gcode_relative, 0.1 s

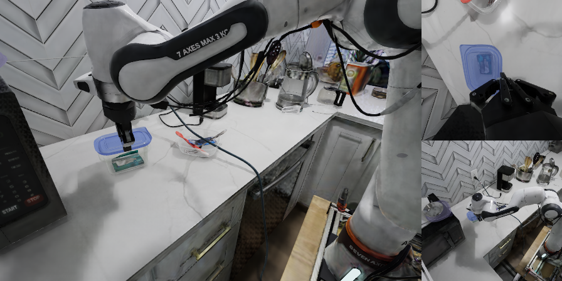R 620 251 118, 18 -9 -98, -90 38 -20, 1. Camera 155 508 446, 49 -70 -52, -80 -60 5

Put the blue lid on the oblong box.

G91 G1 X-0.3 Y0.1 Z-0.1 A0.1 B-0.1 C0.1 S0.0
